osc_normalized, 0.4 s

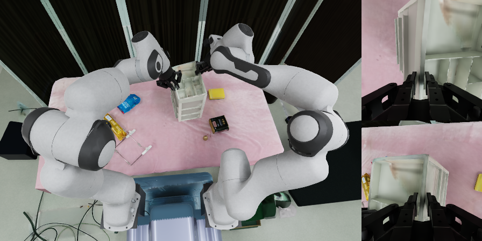R 552 -146 314, 14 44 -88, 28 -87 -39, 14. L 471 -22 300, 0 -38 -93, 21 -90 37, 14. Camera -161 -29 1145, 47 -2 -88, -2 -100 1

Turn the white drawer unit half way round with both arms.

[0.122, 0.095, 0.001, 0.009, -0.008, 0.457, 1.00, -0.078, -0.077, 0.001, -0.011, -0.005, 0.455, 1.00]
